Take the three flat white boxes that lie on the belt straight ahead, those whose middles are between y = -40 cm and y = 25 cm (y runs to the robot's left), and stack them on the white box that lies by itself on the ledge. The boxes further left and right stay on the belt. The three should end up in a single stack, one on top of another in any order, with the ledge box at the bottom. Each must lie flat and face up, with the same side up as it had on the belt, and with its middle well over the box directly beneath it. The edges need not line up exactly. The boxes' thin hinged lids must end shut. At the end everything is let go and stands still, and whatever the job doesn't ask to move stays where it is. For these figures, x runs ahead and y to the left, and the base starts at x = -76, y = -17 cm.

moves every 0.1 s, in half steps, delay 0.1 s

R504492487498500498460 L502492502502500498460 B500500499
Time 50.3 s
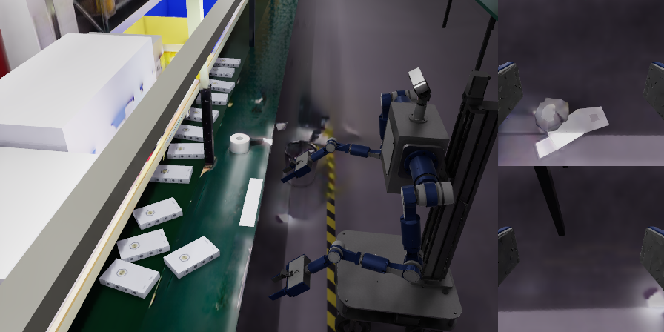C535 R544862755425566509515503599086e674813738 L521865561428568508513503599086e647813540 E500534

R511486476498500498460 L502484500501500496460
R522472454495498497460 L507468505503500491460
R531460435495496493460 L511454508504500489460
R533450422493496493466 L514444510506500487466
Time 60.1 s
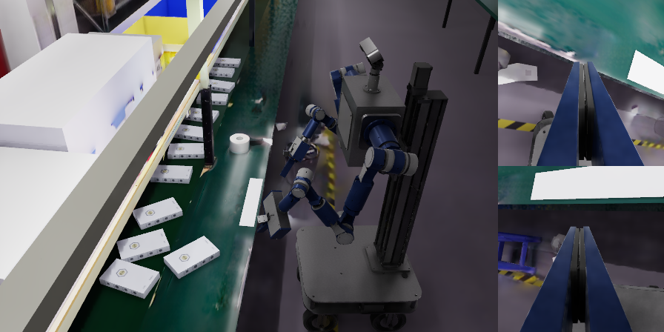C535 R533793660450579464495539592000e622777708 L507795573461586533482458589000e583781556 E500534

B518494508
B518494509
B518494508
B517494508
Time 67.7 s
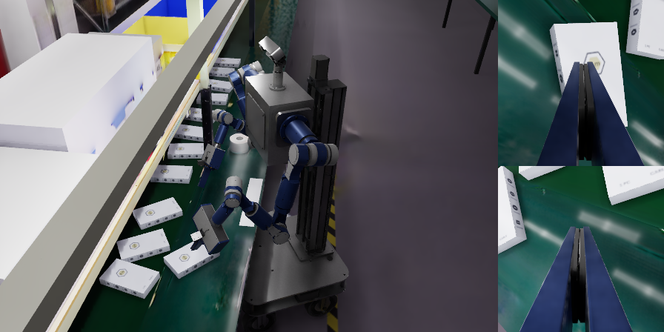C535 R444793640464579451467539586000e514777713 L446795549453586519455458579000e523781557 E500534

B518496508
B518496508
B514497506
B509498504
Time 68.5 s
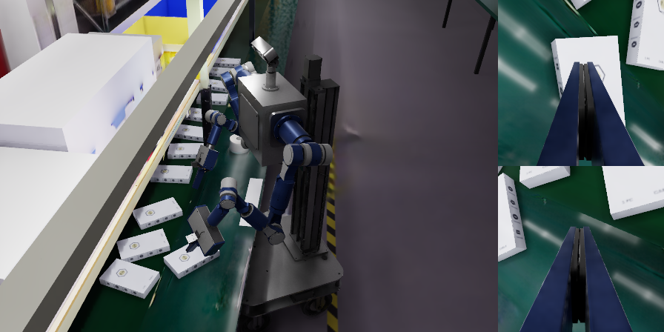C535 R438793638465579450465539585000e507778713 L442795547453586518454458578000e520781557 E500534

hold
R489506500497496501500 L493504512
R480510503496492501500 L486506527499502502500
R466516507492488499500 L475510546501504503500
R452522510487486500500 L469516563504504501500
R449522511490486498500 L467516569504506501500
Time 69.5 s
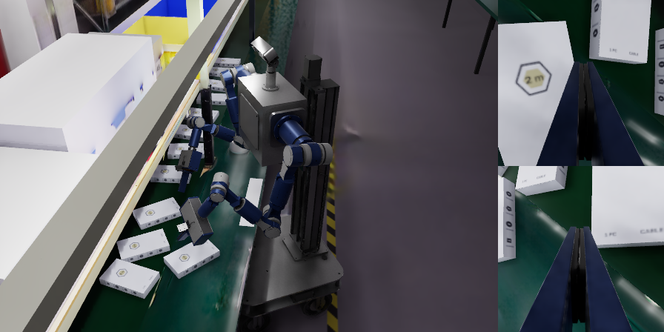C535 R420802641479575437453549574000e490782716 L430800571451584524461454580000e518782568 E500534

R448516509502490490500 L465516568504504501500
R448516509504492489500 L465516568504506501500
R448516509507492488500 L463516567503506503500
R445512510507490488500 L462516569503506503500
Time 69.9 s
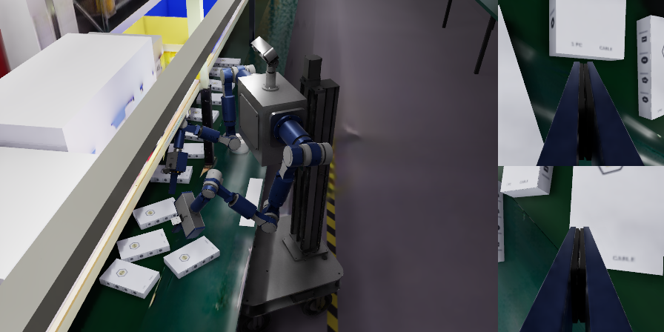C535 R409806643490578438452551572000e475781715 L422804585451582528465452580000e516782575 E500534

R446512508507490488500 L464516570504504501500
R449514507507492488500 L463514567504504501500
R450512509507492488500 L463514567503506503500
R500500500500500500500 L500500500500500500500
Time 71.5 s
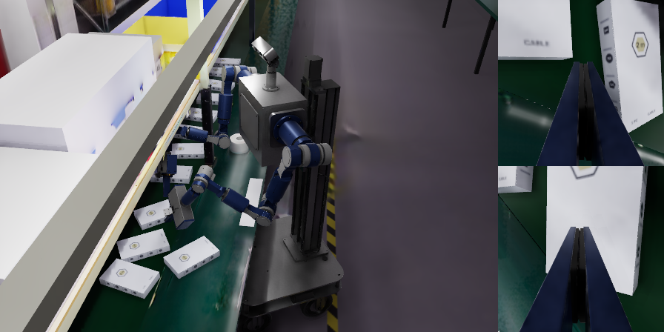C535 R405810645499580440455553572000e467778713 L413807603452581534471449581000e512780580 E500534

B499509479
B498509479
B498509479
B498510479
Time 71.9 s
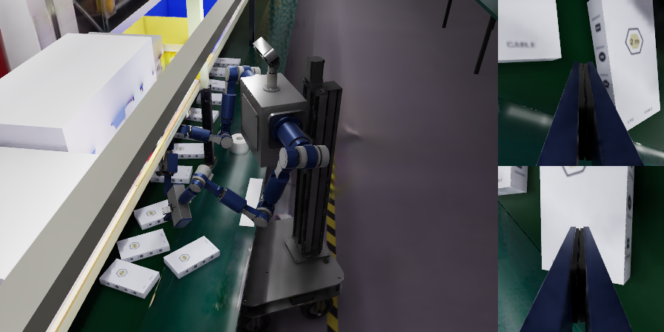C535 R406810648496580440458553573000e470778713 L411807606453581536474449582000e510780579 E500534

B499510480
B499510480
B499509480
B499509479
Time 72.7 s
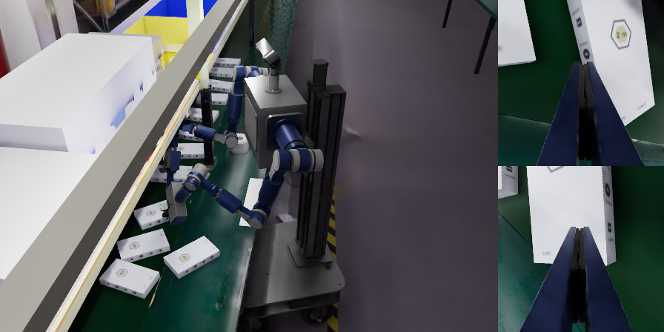C535 R407810654491580440464553577000e477778714 L409807611456581539481449584000e505780576 E500534

B499510479
B499510480
B498510480
B498509480
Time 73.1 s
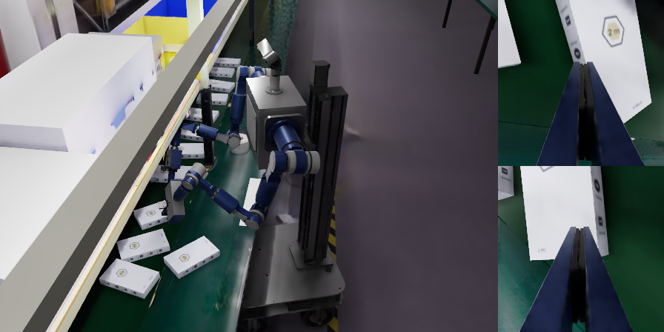C535 R408810657489580441467553578000e480778714 L408807614458581541484449584000e502780575 E500534

B498509479
B499509479
B499509479
B499507485
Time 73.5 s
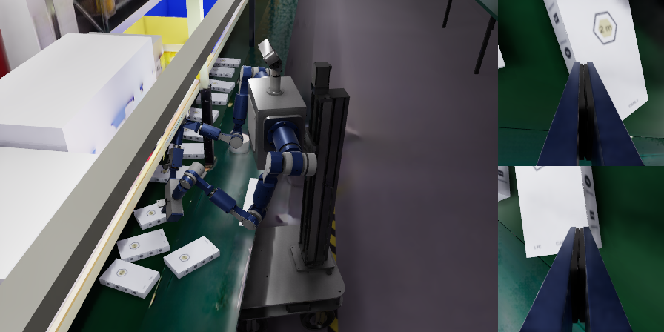C535 R409810660487580441470553579000e482778714 L407807617460581543488449585000e500780575 E500534

B499505491
hold
hold
hold
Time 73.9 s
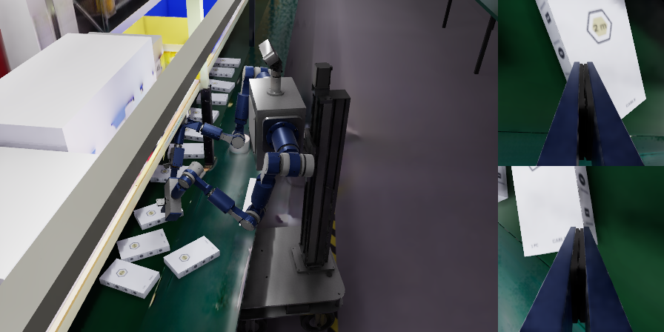C535 R409810661486580442472553580000e484778713 L407807618460581544489449585000e499780574 E500534

hold
hold
R488502495505496509500 L500500500502496496500
R475502487508490517500 L500504500505494490500
R479504488512490523500 L500506502505492486500
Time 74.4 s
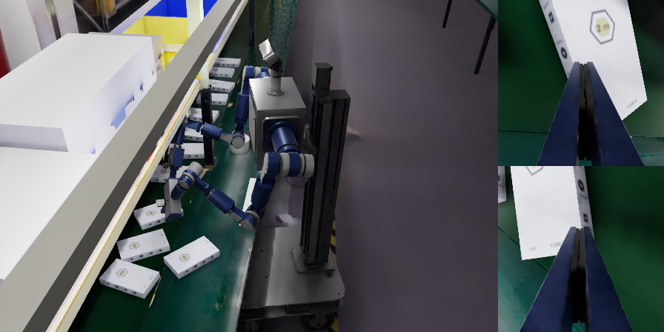C535 R406810660482580443466549580000e485779714 L407808617462582543485448584000e498780575 E500534

R485504490513492528500 L498504502507490487500
R493506493511492527500 L498504502507490489500
R498506496511490527500 L498506504507490489500
R487506491507488527500 L497506506509490487500
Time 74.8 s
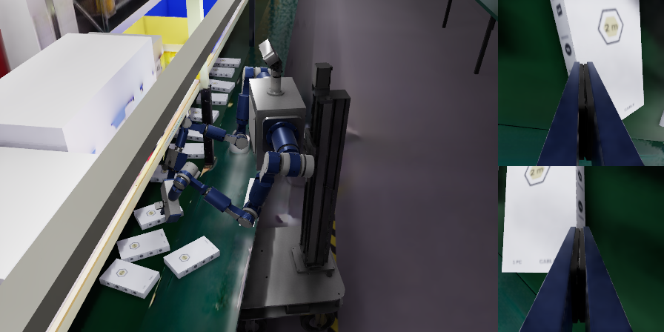C535 R404811658469580449452533581000e488780716 L406810617466583545474446580000e496778577 E500534

R475506485501486524500 L495506506510490485500
R465502484496488516500 L495504506507492489500
R462500482493488507500 L496502504505494492500
R453498473492484501500 L496502504505494494500
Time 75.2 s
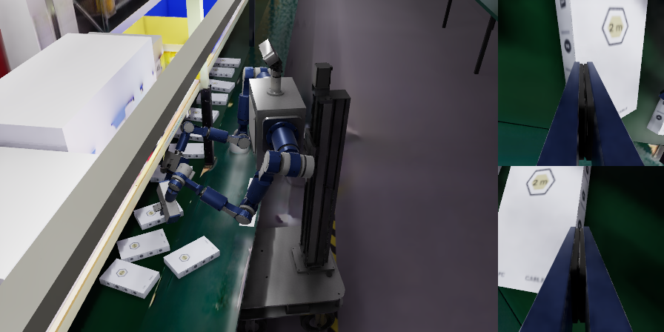C535 R397812654464575444440527575000e487781719 L406811618471583547464444575000e494776578 E500534

R441498470490482497500 L496502504505494494500
R452494475492486497500 L498502504505496494500
R466494480494492497500
R483496490
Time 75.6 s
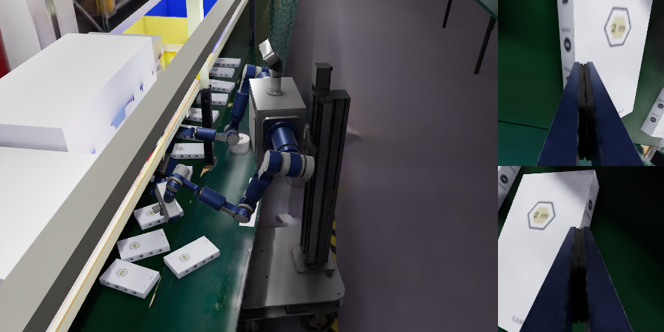C535 R388812649472572437433532567000e476776719 L405812619472583549460444572000e493776579 E500534

R494498497
hold
hold
R502514500 L498516500
R504528498 L498530500
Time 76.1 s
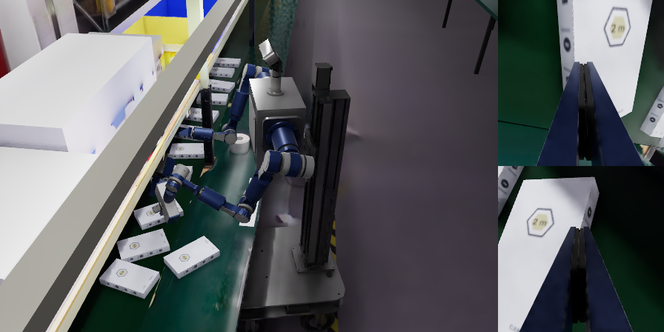C535 R387812648472572436433532566000e475776719 L405813619472582549460443572000e493776579 E500534

R506540497 L500540498
R509546495 L500548496
R507540495 L500542498
R502530496 L500530500
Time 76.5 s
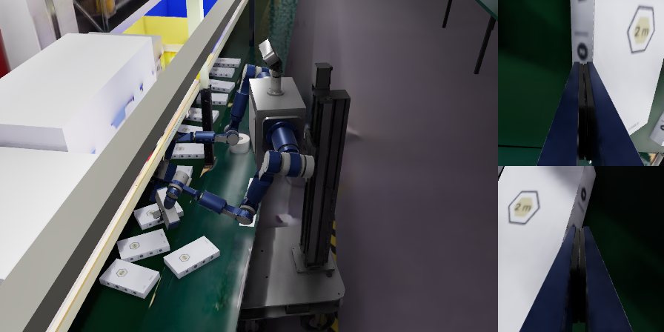C535 R388822648472572437433532567000e477777719 L404821619472582549460443572000e495777578 E500534

R505518492 L497518508
R507510489 L495510512
R507502487 L493502511
R507500489 L495498510
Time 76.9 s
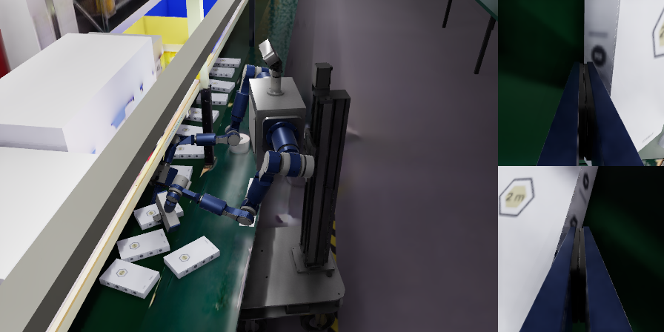C535 R389824646472572437433532567000e478777718 L404825620473583549459444572000e495777578 E500534

R507498489 L495494510
R509498489 L495494510
R507496491 L497490510
R507492491 L497488508
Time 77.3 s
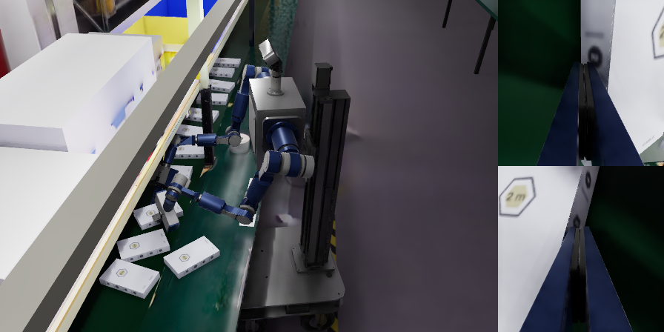C535 R388824646470572438434531568000e479777717 L404825621473584548459445573000e494777579 E500534

R507486491 L497484506
R507482495 L497478506
R507466495 L499462506
R505452494 L499448506
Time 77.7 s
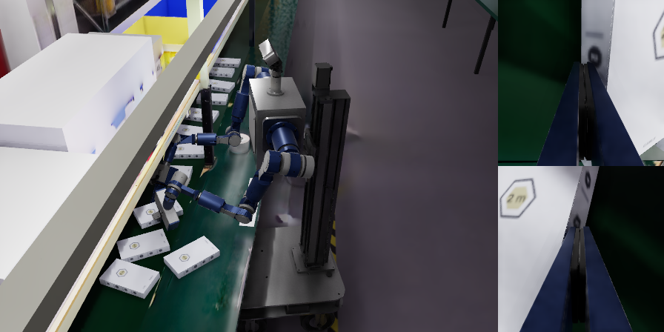C535 R389819645470572438434531568000e479777717 L404821621473584547458446572000e493776579 E500534

R505456494 L497454506
R505466494 L497462506
R505480494 L497476506
R505494494 L497492506
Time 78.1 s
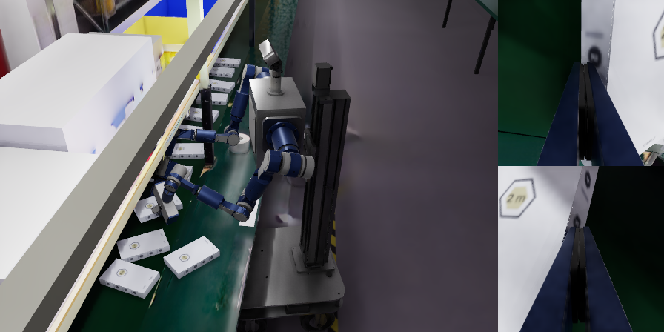C535 R388812645470572438434531568000e477776716 L404814621473584547458446572000e491774580 E500534

R507500495 L499496506
R507498495 L499494506
R507498495 L497496506
R507500495 L497496506
R507498495 L499494506
R505498494 L497494506
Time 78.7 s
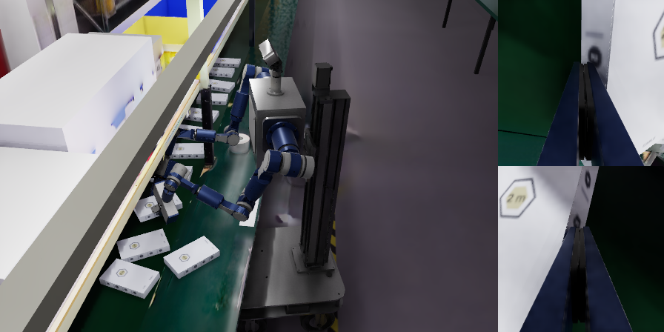C535 R388812645470572438434531568000e477776716 L404814621473584547458446573000e491774580 E500534

R505500494 L497496506
R507498495 L499496506
R507498495 L499494506
R507498495 L497494506
R507498495 L497496506
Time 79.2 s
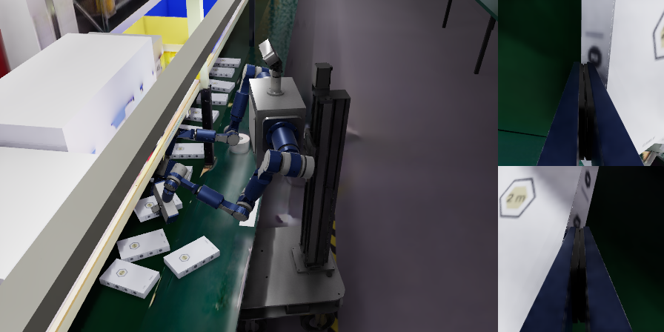C535 R389812645470572438434531568000e477776716 L404814621473584547458446573000e492775580 E500534

R512498485 L504494496
R517496476498496498500 L511492489
R526494464496494498500 L521492476502498500500
R531492455496492498500 L528492465
R538490442494490497500 L535490453502498500500
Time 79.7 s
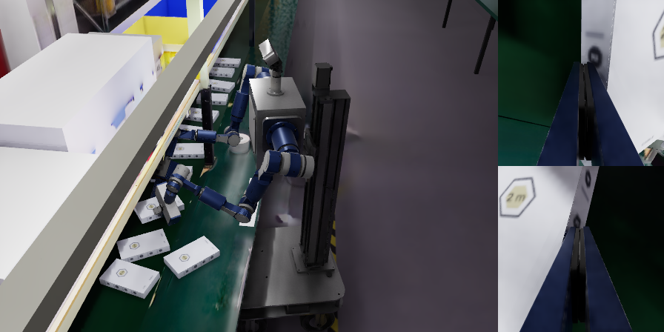C535 R392811639472572436432533566000e479775714 L408813615473584547457445572000e495777578 E500534

R545488434494490497500 L540488446502496500500
R547488430494490497500 L544490442
R545490432494490495500 L542492446500496500500
R543492434494488495500 L540494446
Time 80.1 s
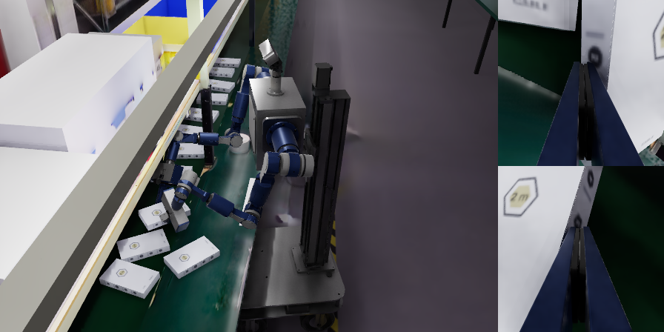C535 R401809626478570432429537560000e481774709 L417811602471584546454446570000e501781574 E500534

R545492434494488497500 L542494444502496502500
R545494432494490497500 L542494442502496502500
R545496432496490496500 L542496442502496500500
R545496432496488496500 L542496442502496500500
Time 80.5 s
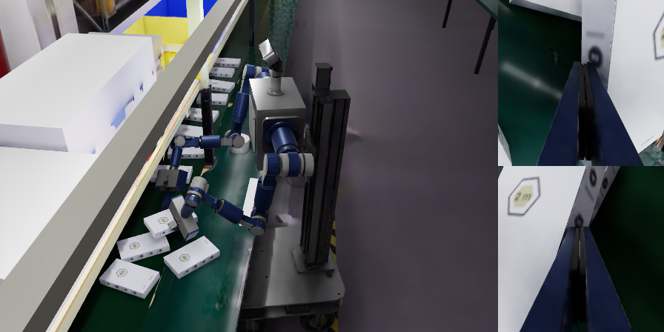C535 R409809612485568428426540554000e482772703 L426810589470584546452445569000e507784570 E500534

R545494432494490497500 L542498444500496500500
R545496434494490497500 L540498446500496500500
R545498434494490495500 L542498444502496500500
R545496434494490495500 L542498442502496502500
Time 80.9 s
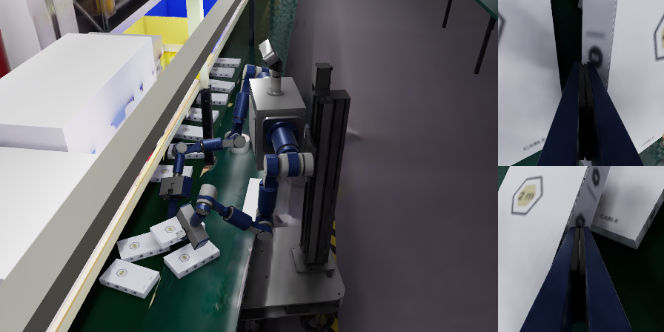C535 R418809599491565425423544547000e483769697 L436810576468584545450445567000e513786565 E500534

R545496434494490495500 L542498442500496502500
R543496434494490495500 L540498444500496500500
R543494434494490495500 L540498444500496500500
R536494443496492498500 L535498453
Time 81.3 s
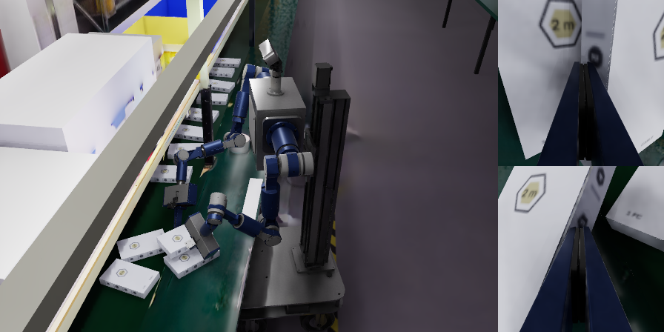C535 R427809585498563422421547540000e483765692 L445809563466584543448445566000e519787560 E500534

R531494453496494498500 L528500461502498500500
R526504464496496498500 L521506470
R519512474498496498500 L514514481500498500500
R512518485 L507520493e517500512
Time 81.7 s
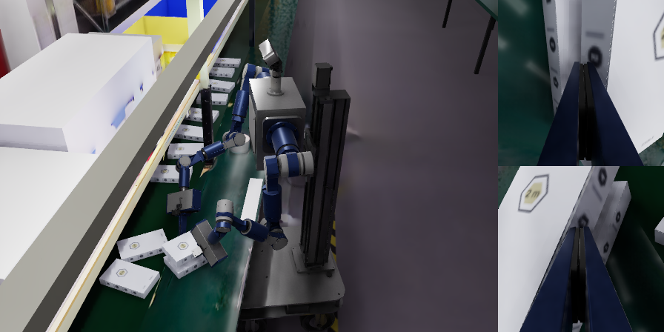C535 R431810577502562421420548536000e483761689 L450811556466584543447445565000e523787557 E500534

R507522495 L500524500
R504520496 L498520504
R504514498 L500516504
R504510498 L498512504
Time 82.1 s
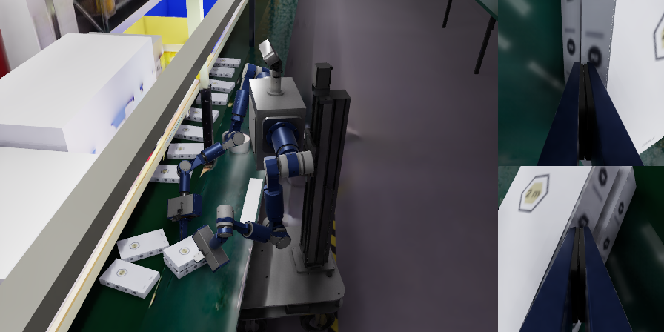C535 R432815577502562421420548535000e482760688 L450816555466584542447445565000e525788558 E500534

R504508498 L498508504
R504502498
R504498496
R504498496 L498498504
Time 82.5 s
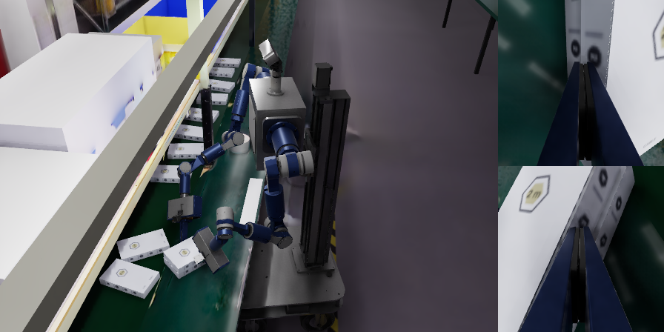C535 R432816577502562421420548536000e482760688 L450817555466584542447445565000e526788558 E500534

R504498498 L498498504
R504498498 L498498502
R504498496 L498498502
R504498498 L498496504
R504496498 L498496504
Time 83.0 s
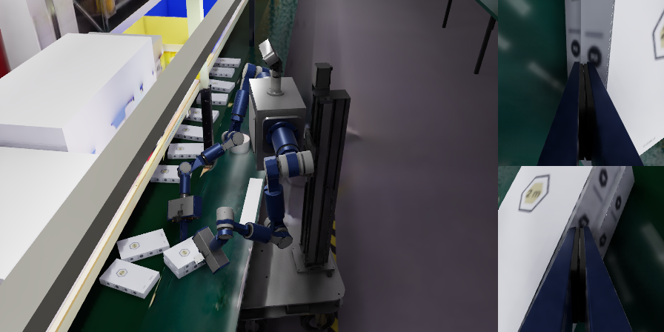C535 R432816577502562421420548536000e481760688 L450817555466584542447445565000e526788558 E500534

R504496496 L498498504
R504498496 L498498504
R504498498 L498498504
R504498498 L498498504
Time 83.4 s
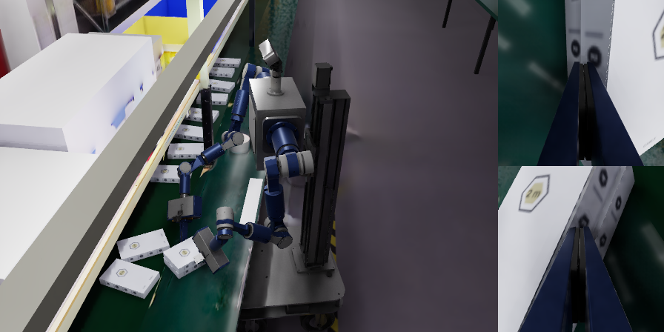C535 R432816577502562421420548536000e481760688 L450817556466584542446445565000e527788558 E500534

R504498496 L498498504
R500498502 L502498500
R497500506 L504500496
R493502509 L507500493
R489502513 L507500491
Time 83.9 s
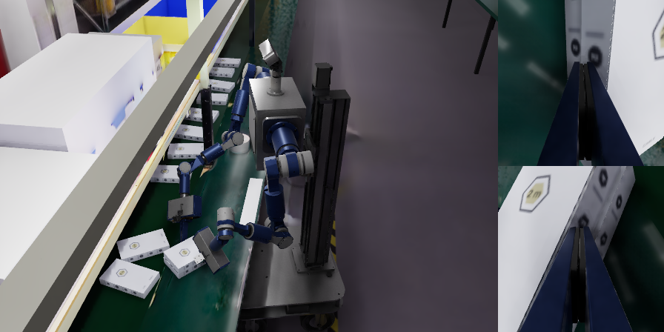C535 R432817577503561421420549535000e481761689 L450817555465583543447444564000e527788558 E500534

R486494515 L511492487
R484484516 L516484482
R489464513 L509464487
R493448509 L505448492
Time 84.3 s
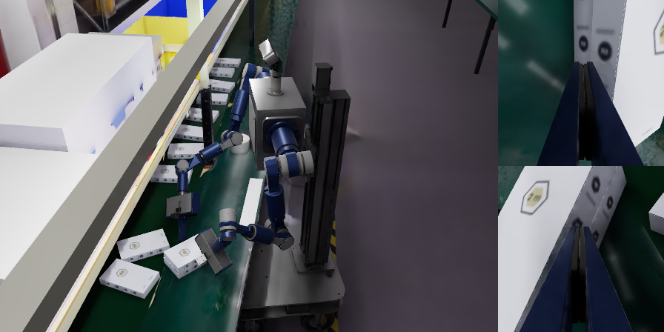C535 R429813581504561421421550535000e480761690 L453813553465583544447444564000e525787555 E500534

R481450512502504498500 L486446501500504502500
R466454519504508496500 L469448507498506502500
R453476523506512497500 L450470517496510504500
R443496526508514497500 L437492524494512503500
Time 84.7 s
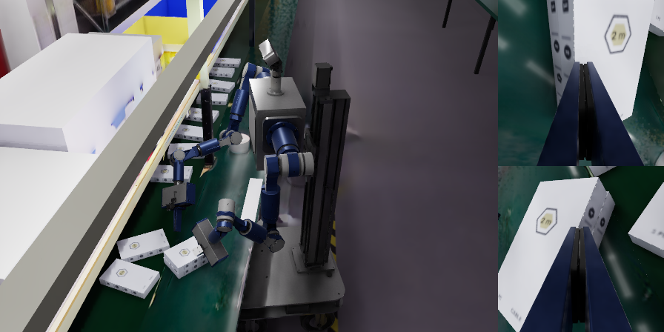C535 R423803584501563422423550540000e478760690 L447804555466583545451444567000e516786552 E500534

R445504528508514497500 L435500523496512502500
R447504529508514499500 L433500523498510504500
R447506529508516501500 L433502523498510504500e454486501
R447506529508516501500 L433506523500512502500
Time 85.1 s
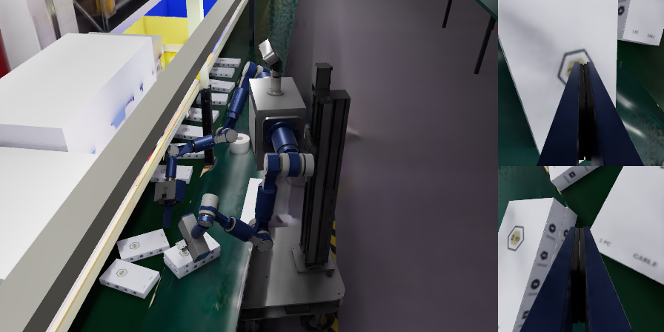C535 R411805590493568427429548552000e474757690 L433805559468584545458445572000e506783550 E500534

R449506529508516501500 L431504525502512502500
R451506529508516503500 L433506523502512500500
R451508531508516505500 L431506523500512500500
R451508531506518505500 L429508525502512500500
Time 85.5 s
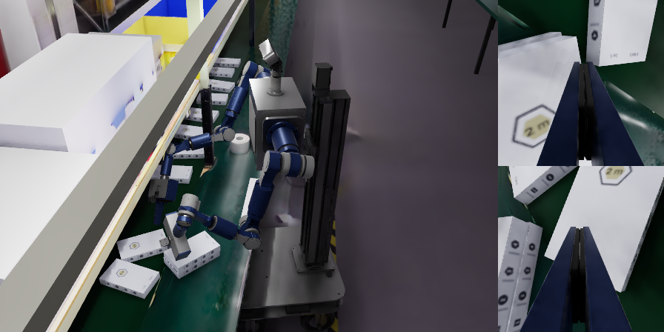C535 R401807596484572433436544563000e471756691 L418806565472583549465444575000e496779549 E500534

R451508531506518505500 L431508525502512500500
R453510529505516507500 L433510523502510498500
R451510529505516509500 L431508527502512498500
R452510531505516509500 L433508527502512498500
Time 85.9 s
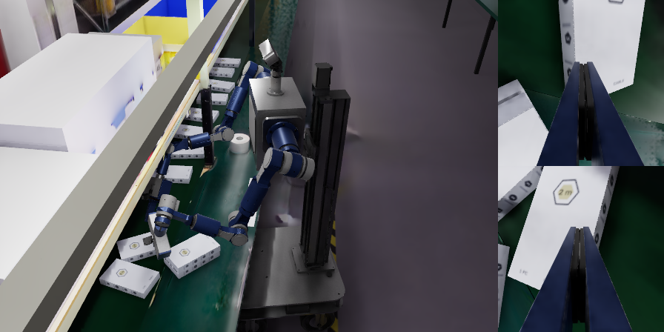C535 R390809603472573438442538572000e470757692 L404809571478582552470443577000e484772548 E500534

R453510529503516508500 L435512525500512498500
R451512527501516508500 L435510525500512498500
R461510522501512508500 L450506521500508498500
R474506515501508506500 L464500514500504498500
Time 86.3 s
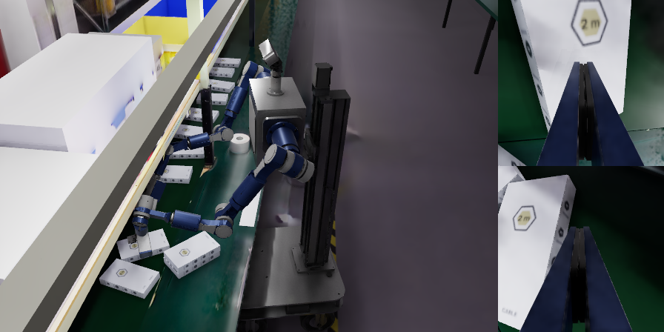C535 R380811608460572443448533579000e470757694 L391812575483583553475444579000e474762547 E500534

R489504507 L483500508
L496498502
hold
hold
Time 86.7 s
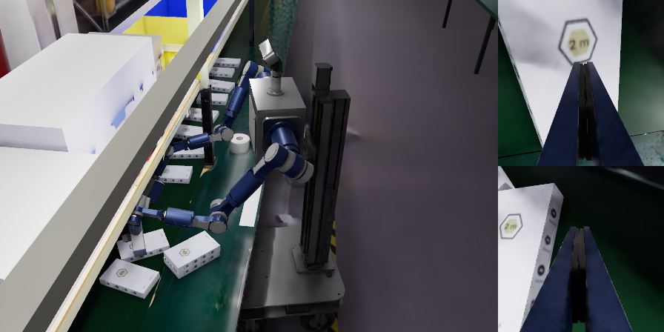C535 R378811609458572444449533580000e470758694 L389812576484583554476444579000e471759547 E500534

B500498506
B500496511
B500494516
B500492519
B500491520
B500491520
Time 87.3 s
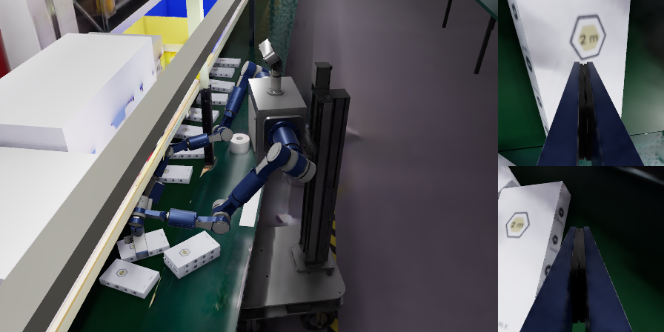C535 R379811606460572443447533578000e469758693 L391812573483583553473444578000e473759546 E500534

B501491520
B501491521
B501491521
B501491521
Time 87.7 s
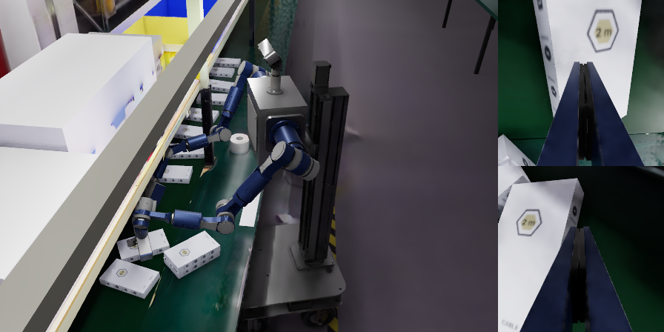C535 R381811602462572441444533576000e467758693 L394812570480583552470444577000e477759546 E500534

B500492521
B500492521
B500494515
B500496509
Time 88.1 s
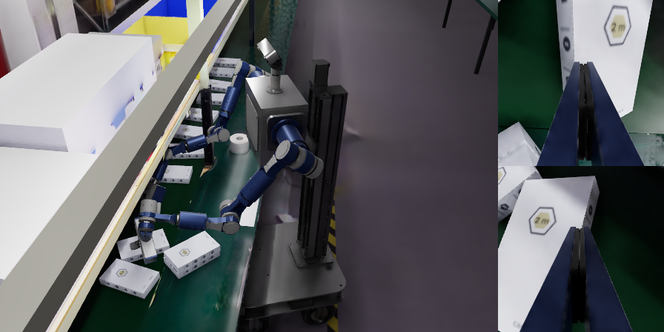C535 R383811598465572440441533574000e465758692 L397812566478583552467444576000e481759546 E500534

hold
hold
hold
hold
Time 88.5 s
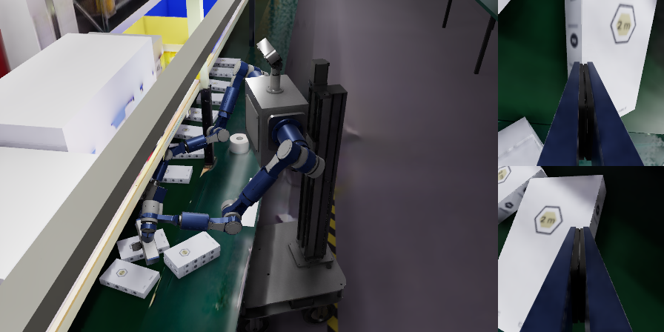C535 R383811597465572440440533573000e464758692 L398812566478583552466444576000e483760546 E500534

R500514500 L498514502499500506500
R498528502 L495528503495502511500
R497540503 L495540505493502515500
R497546503 L492544506492500519500
R498536500 L497540505495500511500
